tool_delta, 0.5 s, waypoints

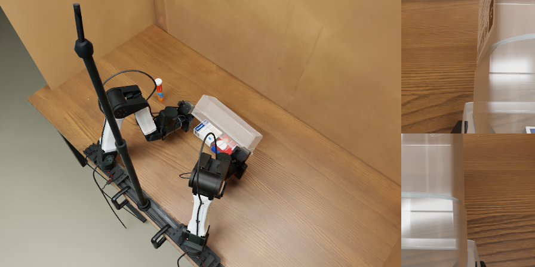R 183 1233 660, 66 33 67, 71 1 -70, 8. L -32 1229 880, 68 33 66, 69 1 -72, 8. Camera 1302, 0 85 53, 100 0 0

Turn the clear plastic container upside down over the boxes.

R479501497499511499492 L474498497502510499492
